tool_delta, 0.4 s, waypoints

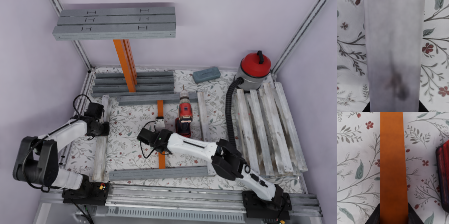R -45 926 377, -2 83 55, 100 -1 4, 32. L -342 923 405, -3 96 28, 100 1 6, 33. Camera 955, -1 87 49, 100 1 0

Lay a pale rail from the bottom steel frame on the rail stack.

R488496483502495496530 L504513440490500492477
